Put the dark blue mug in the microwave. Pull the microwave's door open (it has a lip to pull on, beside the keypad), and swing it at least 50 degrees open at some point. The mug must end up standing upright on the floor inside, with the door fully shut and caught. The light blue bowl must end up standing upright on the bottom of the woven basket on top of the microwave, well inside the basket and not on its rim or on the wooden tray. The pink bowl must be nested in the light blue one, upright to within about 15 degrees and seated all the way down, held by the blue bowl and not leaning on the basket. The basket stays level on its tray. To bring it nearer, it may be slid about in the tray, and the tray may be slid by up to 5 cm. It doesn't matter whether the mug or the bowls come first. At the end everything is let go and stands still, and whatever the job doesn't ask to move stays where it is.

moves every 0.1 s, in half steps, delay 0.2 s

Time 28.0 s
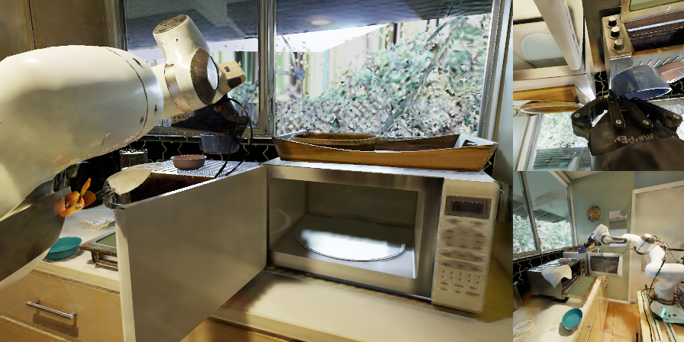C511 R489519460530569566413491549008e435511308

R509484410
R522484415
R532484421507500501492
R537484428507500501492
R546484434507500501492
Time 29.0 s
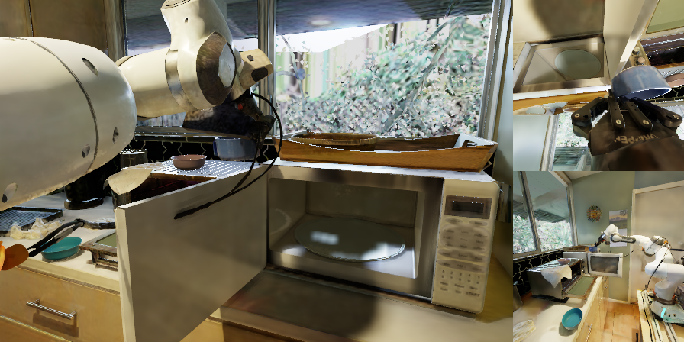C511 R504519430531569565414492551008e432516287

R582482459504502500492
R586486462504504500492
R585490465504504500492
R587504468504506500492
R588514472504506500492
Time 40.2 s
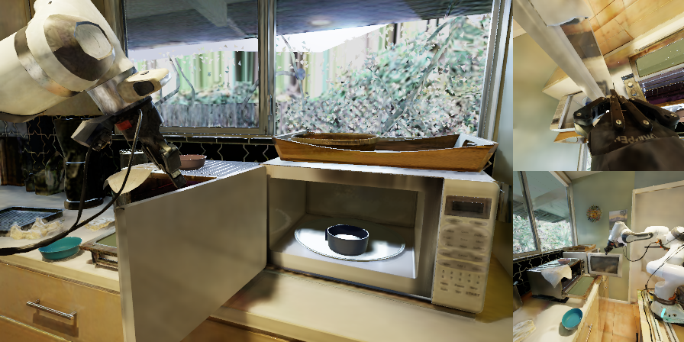C511 R462539400539588527441502581000e403499267

R558506473513500490500
R571488469512498488500
R586478462511498486500
R595474458511498486500
R602470459511498486500
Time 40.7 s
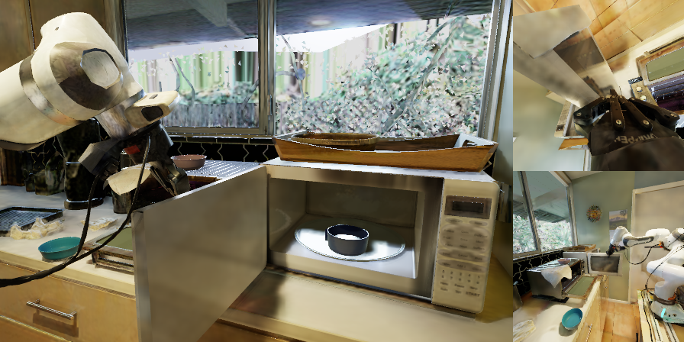C511 R469545393539588527443501582000e402502263

R607470461510498484500
R611468468510498484500
R613468473510498484500
R614468480510500484500
R617466485509500482500
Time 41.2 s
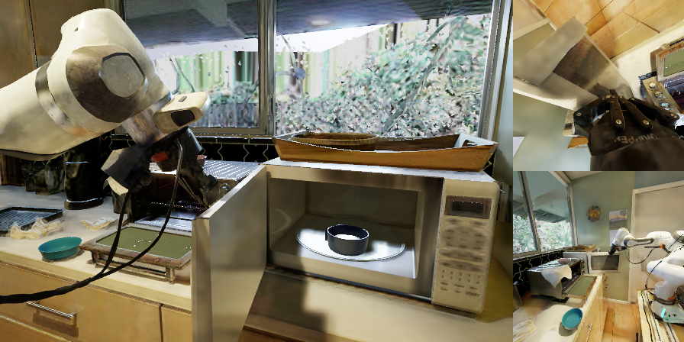C511 R484546384541586529443499582000e403507259

R619466495508498483500
R622466500508498483500
R622466507508498483500
R626466509508500483500
R626466514508500483500
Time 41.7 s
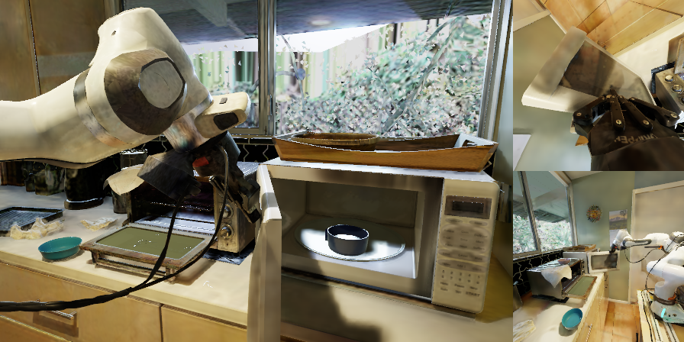C511 R501546380543585531444499583000e407510260

R627464516506500484500
R627464522506500484500
R628464524506500484500
R627464531505500482500
R626464534505500482500
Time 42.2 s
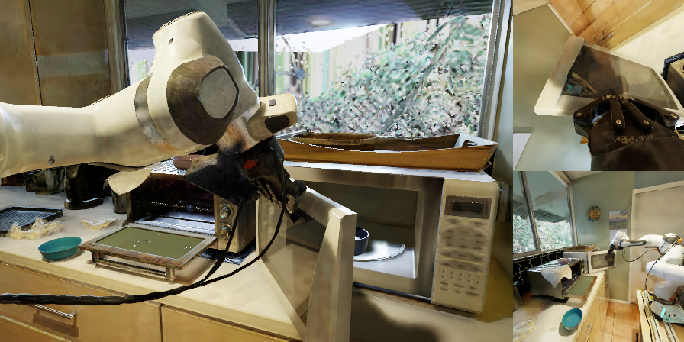C511 R519547381545583533444498583000e416512267

R624464539505500482500
R622466540505502482500
R622466544505502482500
R621466547505502482500
R618468553505502482500
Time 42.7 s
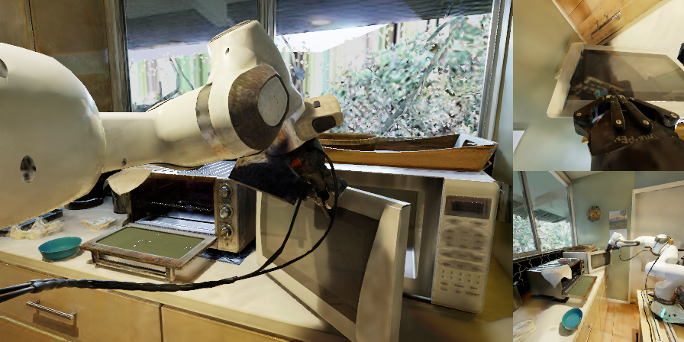C511 R536546387547582534444498583000e426514277

R617468556506502484500
R612470560506502484500
R611472563506502484500
R587472545504502485500
R580474544504502485500
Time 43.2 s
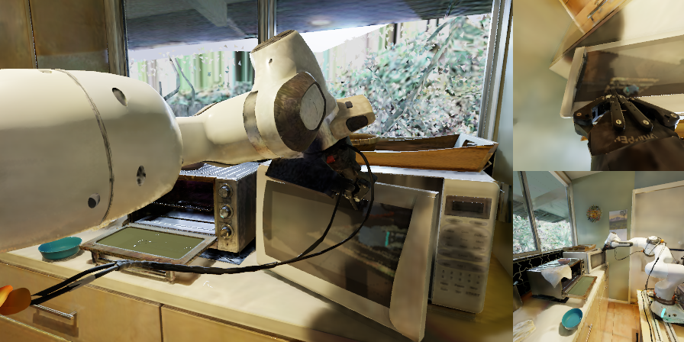C511 R552546396549580535445498583000e434518292

R573474539502502486500
R572476535502502486500
R560478525503502488500
R555482523501502488500
R551482518501502488500
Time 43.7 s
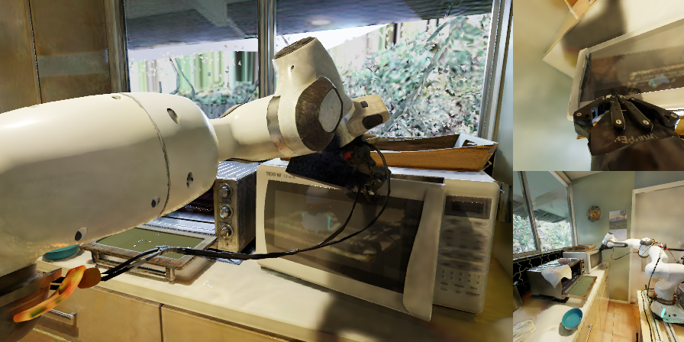C511 R562545406551578536445498584000e439521305

R548484517501502488500
R543484517501502488500
R541486521501502488500
R539486526501500488500
R540486528501500488500
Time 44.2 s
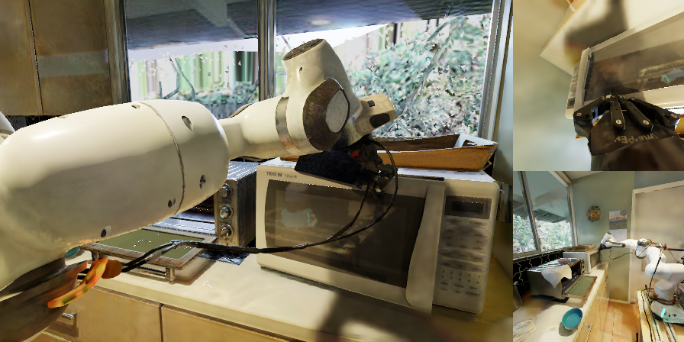C511 R565544408552578535446498584000e441522311

R540486528503500488500
R534486521504502489500
R531486514502502490500
R529486504502502490500
R527488496499502489500
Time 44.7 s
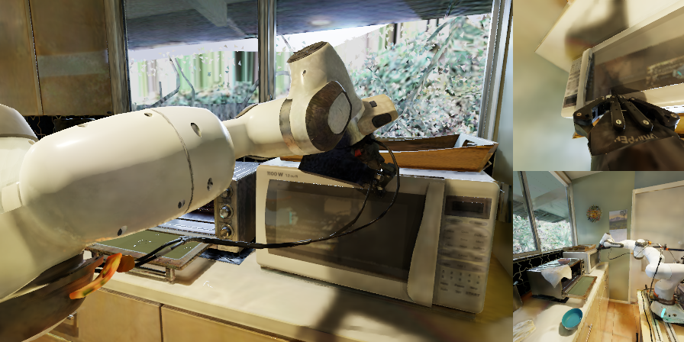C511 R568544412552577537445497584000e441524317

R525490493499502489500
R523490493499502489500
R518492496500500491500
R511496499
R505498502
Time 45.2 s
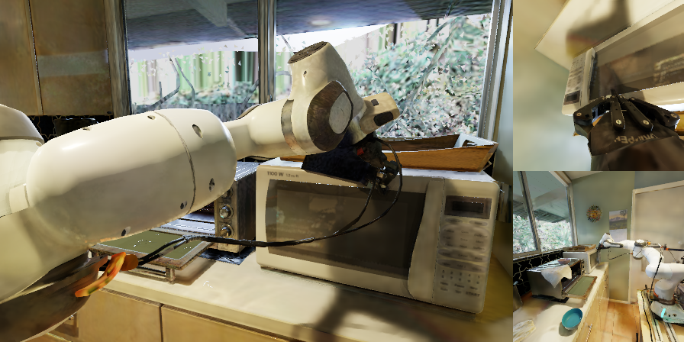C511 R570543412555576536446499584000e441524318

hold
hold
hold
hold
hold
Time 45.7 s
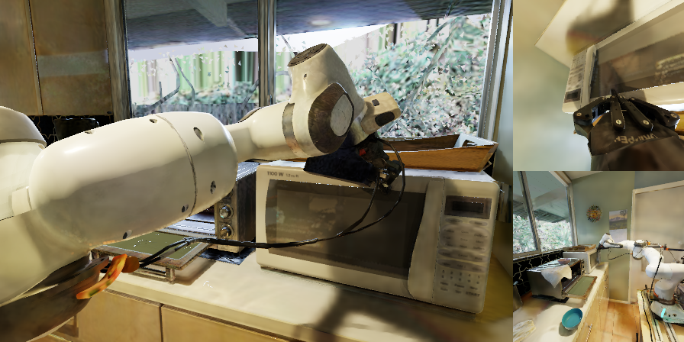C511 R571543412556574537445500584000e441524318

R473472484
R445446468498498501500
R417418475495494498533
R396400480490490498533
R384402503486486498530
R379410524482482500521
R381420543480478500513
R382428551478476499500
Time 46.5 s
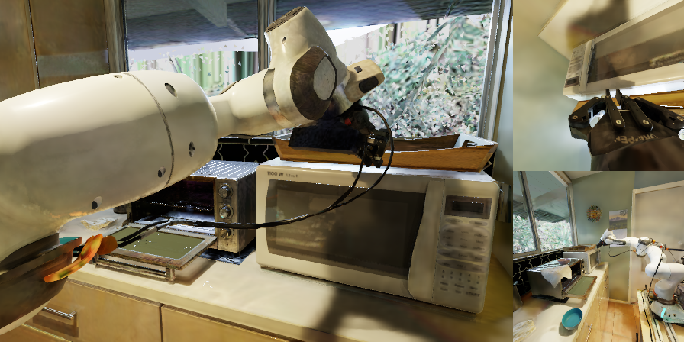C511 R561526412558571540440504580024e438517311

R394442552478476499505
R405454551479478499505
R416464546482480500505
R419474549482480500500
R420480551482480500500
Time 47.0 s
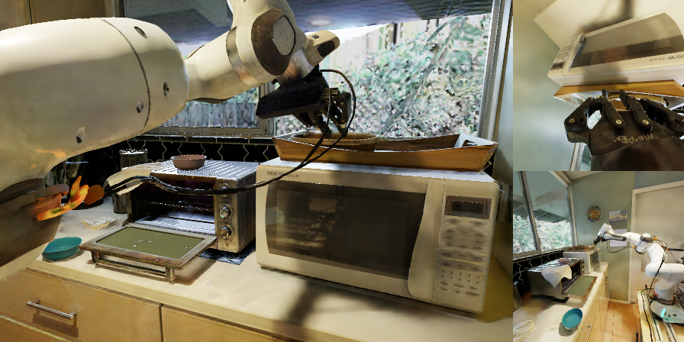C511 R545513424555573541430514570037e435510313

R424484549482480500500
R423490554482480500500
R423492558482480500500
R426494554485482501500
R427494556485482501500
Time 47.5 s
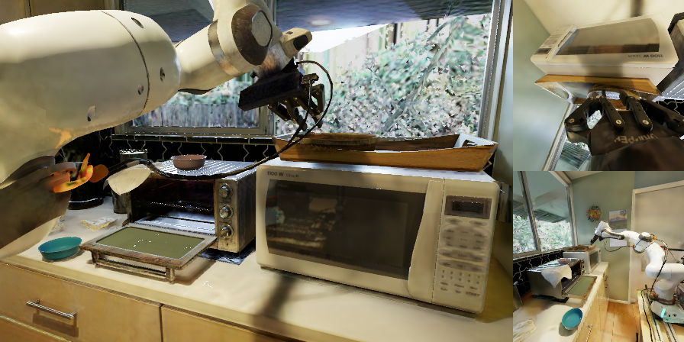C511 R532509438552574543421523557037e433507319

R431494555484484499500
R437494549484484499500
R453494531485490501500
R464494521487492500500
R470494516487494500500
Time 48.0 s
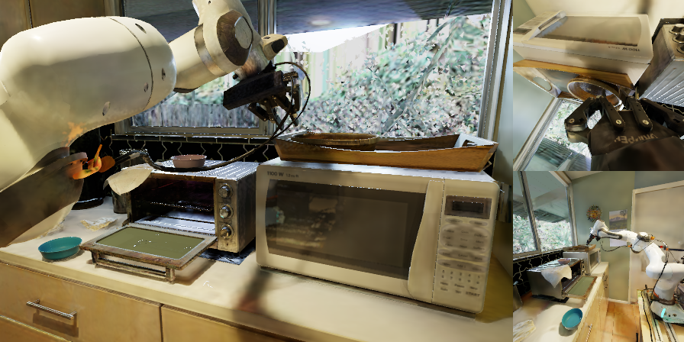C511 R522509450549575545416527547037e432506325

R473494513487494500500
R472494511488496499500
R475494507489496501500
R477494502489498501500
R482494500489498501500
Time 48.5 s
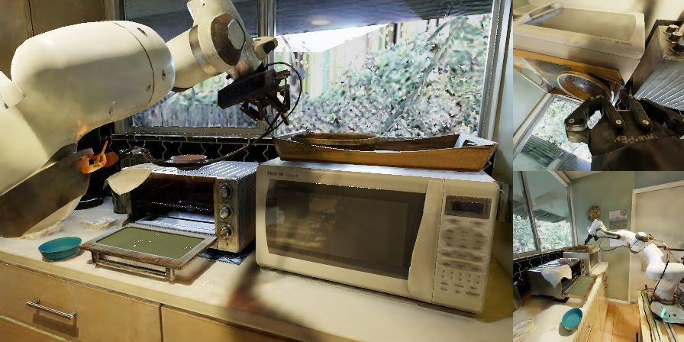C511 R517509457548575545414530541037e431506329

R482494500489498501500
R482494500489498501500
R481496498491500500500
R485496492492502502500
R490496487492502502500
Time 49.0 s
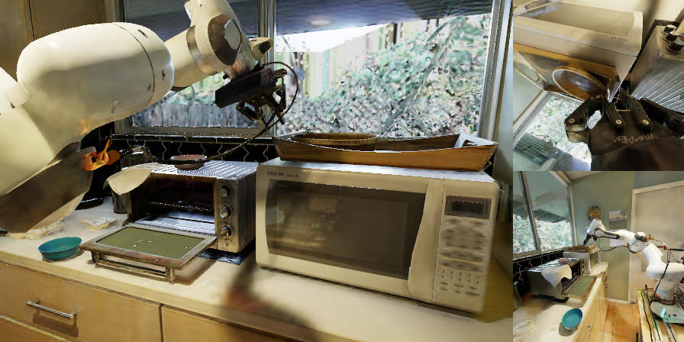C511 R514509460547576545413531538037e431506332

R492496484492502502500
R492496484492502502500
R491498485492502502500
R490496487494502501500
R491496491
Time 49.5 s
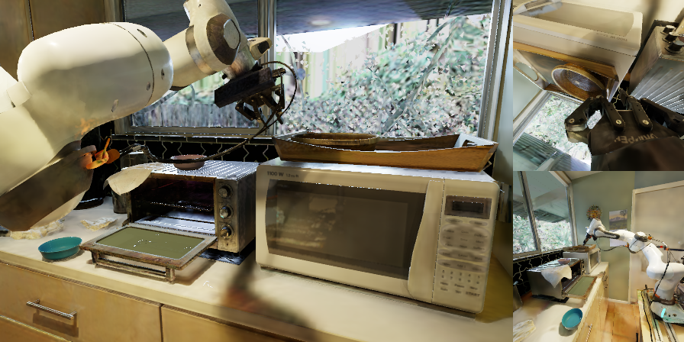C511 R514509460547576544413532537037e430505333

R495498494
R498502496
R501504497
R502504499
R502504499
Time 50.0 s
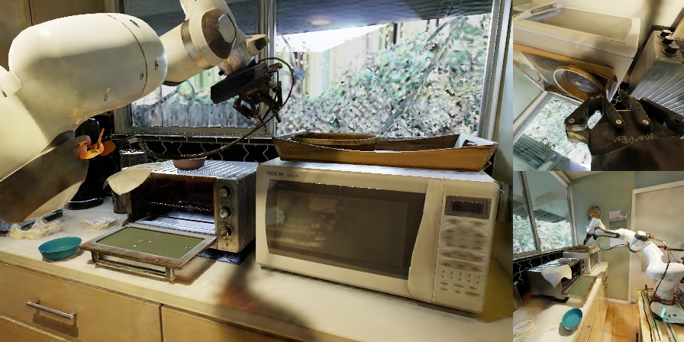C511 R513508459547577542413533537037e429504333

hold
hold
hold
R497502504
R497502504
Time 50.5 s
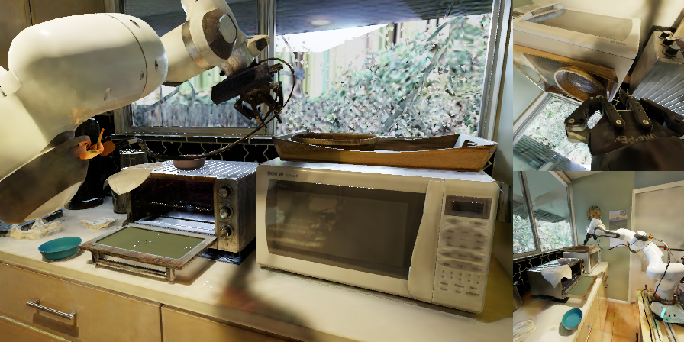C511 R513508458548578542413533537037e429504333

R497502504
R504514527
R509526549501502502500
R516538568
R523542578
R523530564
R531530547
R535530532
R534526521505502496500
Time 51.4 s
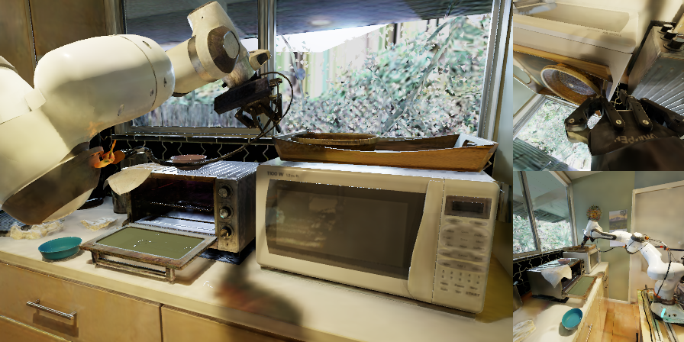C511 R513515467546579541413531537037e428507341

R533528518502502495500
R528526518
R526524519
R523520520
R520516519
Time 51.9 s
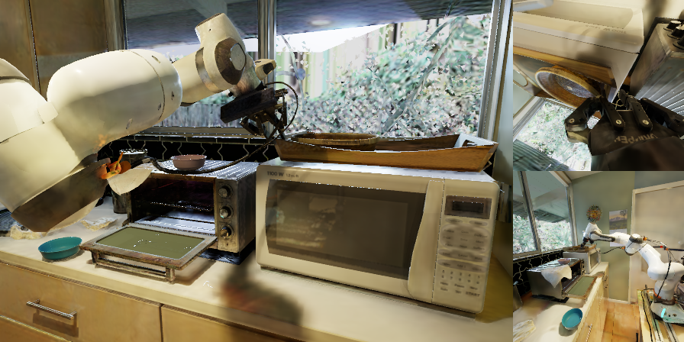C511 R517521468546579540413531538037e429510344

R517510518
R517506517
R514502516
R514502516
R514502516502500495462
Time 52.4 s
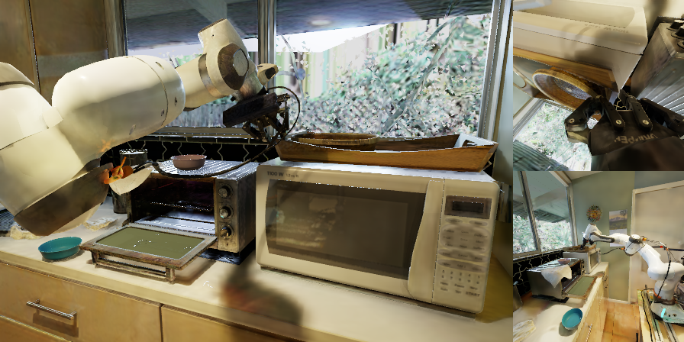C511 R518523469546579540413531538037e430511344

R510504513503500496462
R507504510502500499465
R504502505502500499474
R501500502500500500484
R496502502500500500488
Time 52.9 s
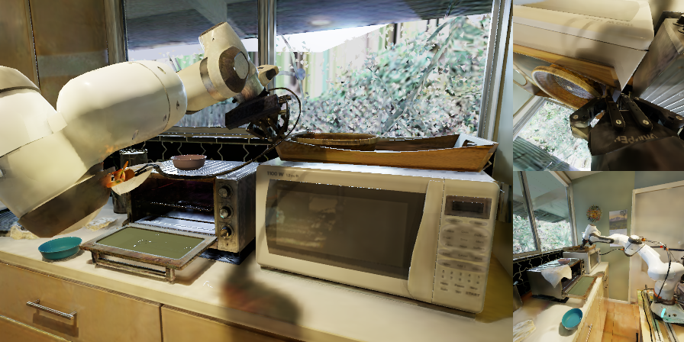C511 R519523471548578541414533538014e430512346

R496502502500500500488
R496502502500500500488
R496502502
R496502502
R496502502
R496502502
R496492502
R496484502
R496484502
R496484502
R496484500
R496484500
R497484499
R496484497
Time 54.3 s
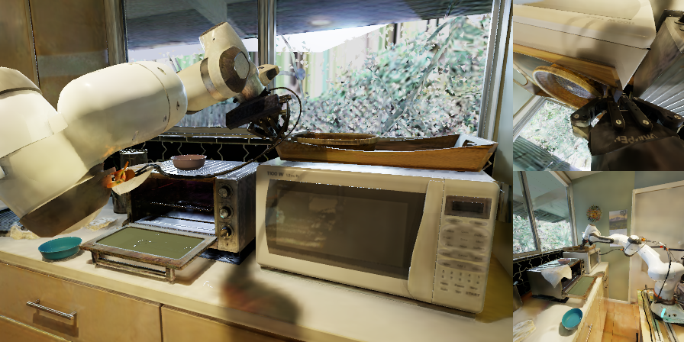C511 R520523471548578541414533539011e430513347

R497486495
R497488495
R498490492
R498490492
R499492494
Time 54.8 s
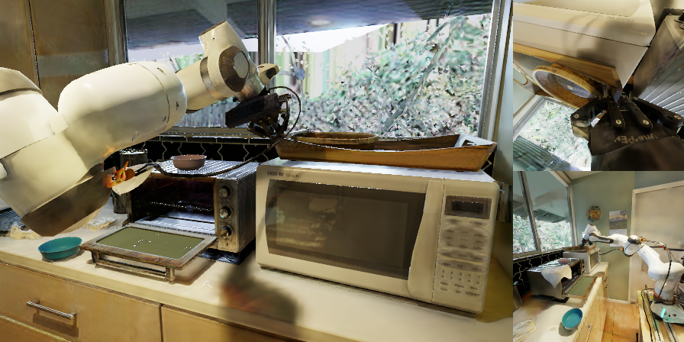C511 R519522472548577541414533539011e429513347

R497494495
R497496495
R498498496
R498500496
hold
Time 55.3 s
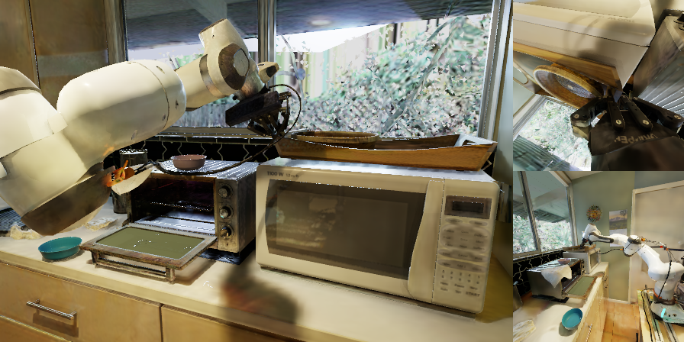C511 R519521471548578541414533538011e429512347

hold
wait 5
R489502494
R480502490
R469500486
R464498484
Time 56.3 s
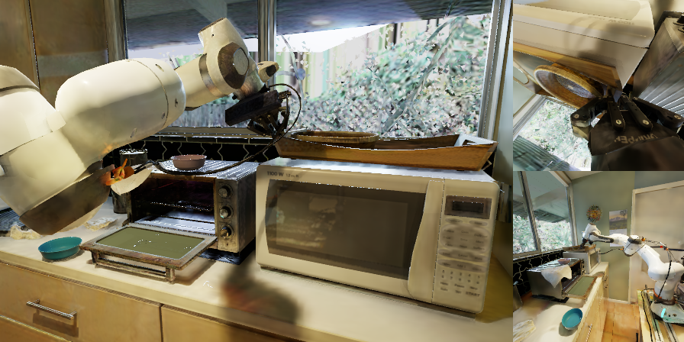C511 R519521470548578541414533538011e429512346

R471496489
R472496491
R475494494
R473492495507502501490
R479490499507502501490
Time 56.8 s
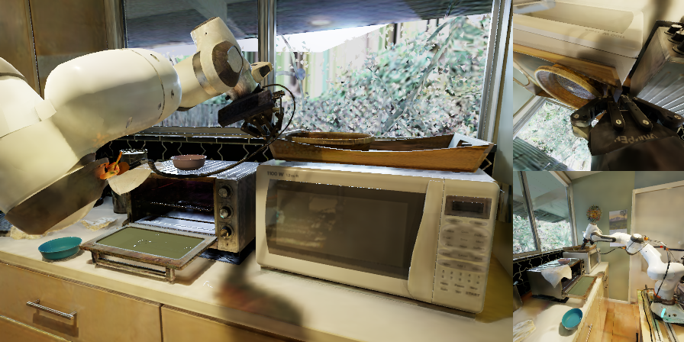C511 R515522467547579539413534537011e430509340

R483492501507502501490
R486494502509502500490
R484498503509502500490
R485500505509502500490
R487500506507502501490
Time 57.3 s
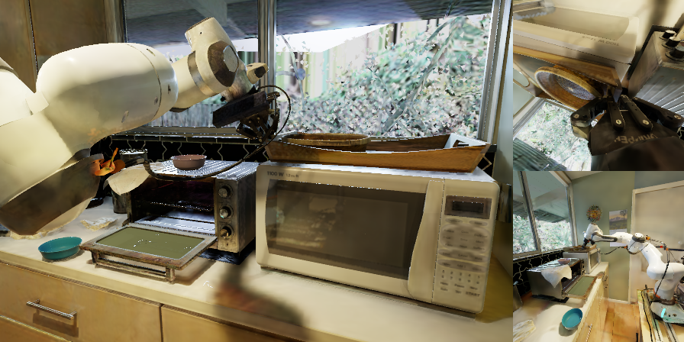C511 R512523465547579539413534537011e431508336

R490500507507502501490
R491500509507502501490
R492500511507502501490
R492500511507502501490
R492500511
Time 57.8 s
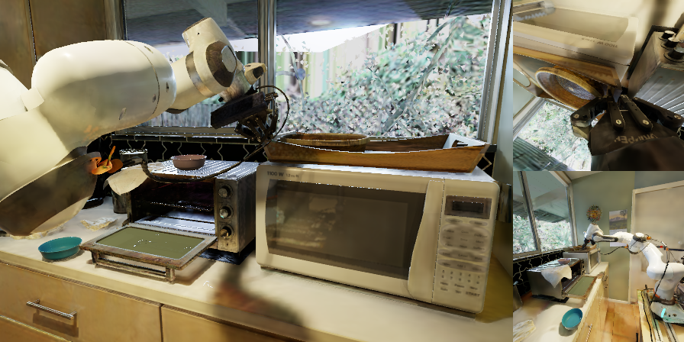C511 R511523464548578540414534537011e431507334

R492500511
R493500510
R495500509
R495500509
R497500508
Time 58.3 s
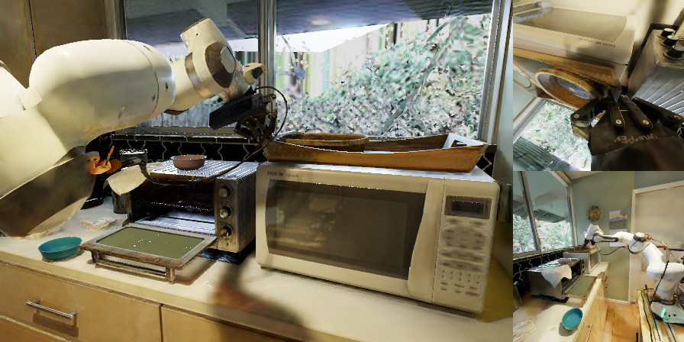C511 R511523465548578541414533539011e431507333

R499500507
R499500507
R499500507
R499500507
R499500507
R501500506
R501500506
R503500505
R503500505
R503500505
R503500505
R503500505500498500521
R503500505500498500521
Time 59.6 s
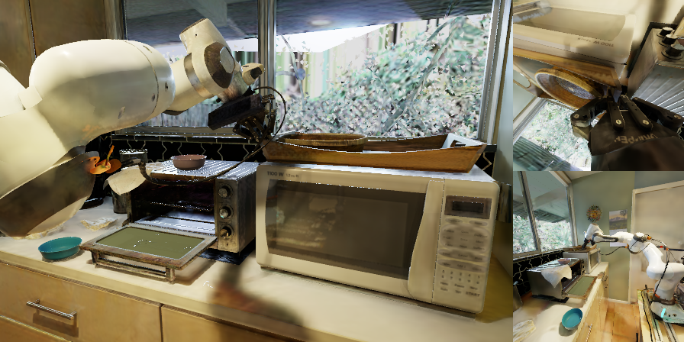C511 R510523465548578541414532539011e431507333

R504500503500498500521
R510502493497500499512
R518502487
R519502484
R517502485
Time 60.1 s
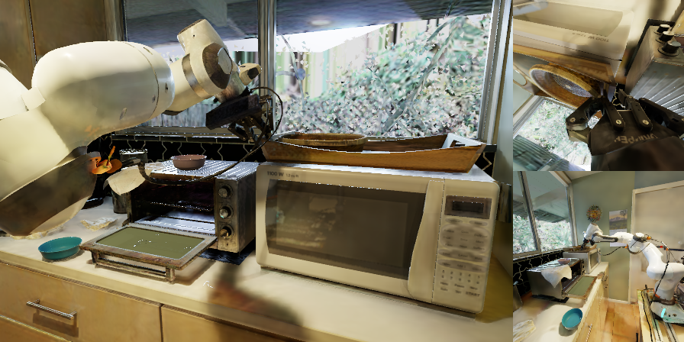C511 R508522468547577543413532538033e431507334

R512502488
R507502490
R502502495
R498502496
R498502496
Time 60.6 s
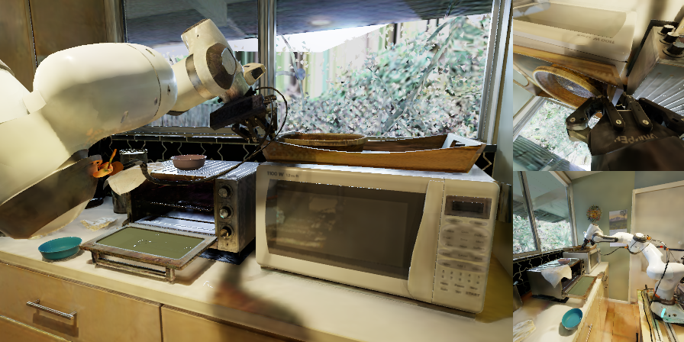C511 R511522466547577542413532538032e431508334

R489478501
R482452504
R470426507501502502500
R461408507504502505500
R449428500517506512500
R438458489528510522500
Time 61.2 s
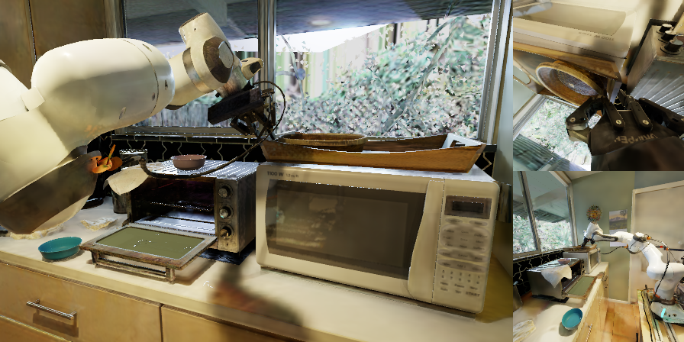C511 R509517467548577542414532538032e431507334

R425496491536512530500
R412522497540512530500
R424528503533508524500
R415534518531506523500
R407532528530504521500
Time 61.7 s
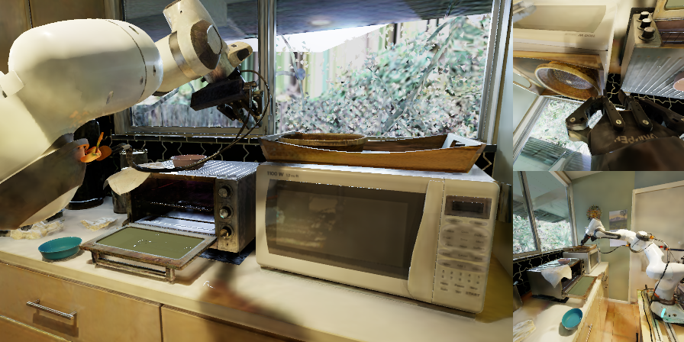C511 R498511467543574552414516548032e430504328

R406526535530504521500
R403524539528506518500
R407522541526506517500
R412518539525506515500
R414518543524506513500
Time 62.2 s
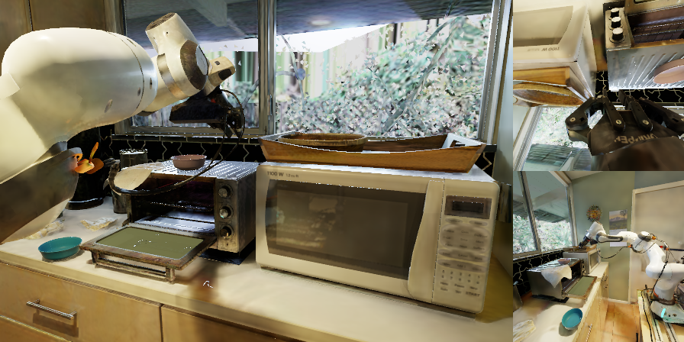C511 R483518473537571560415500552032e432505322

R417518543523506511500
R421516544521506512500
R421518548521504512500
R423518552521504512500
R426516550520504510500
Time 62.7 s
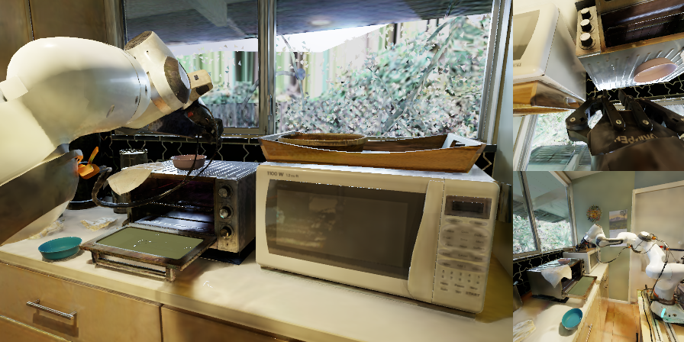C511 R470522480535567565416491554032e432506322

R444510537515504508500
R453504531514504507500
R460500528514504507500
R462498527514506507500
R465500525511504506500
